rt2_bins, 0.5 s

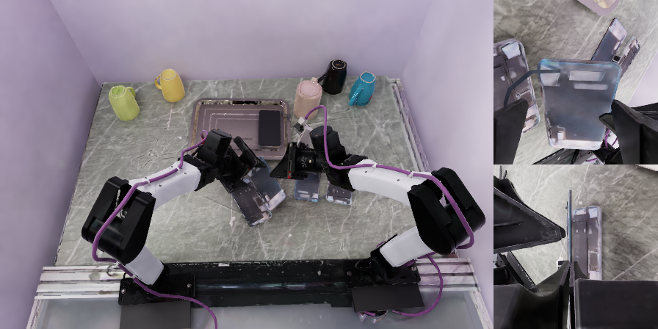R 280 -39 113, 42 74 -53, 28 -66 -70, 2. L 293 25 93, 42 -55 -72, 31 -66 68, 85. Camera -187 61 965, 51 -2 -86, -7 -100 -2

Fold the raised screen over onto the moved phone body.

0 129 130 137 77 100 125 255 137 150 121 123 131 76 12
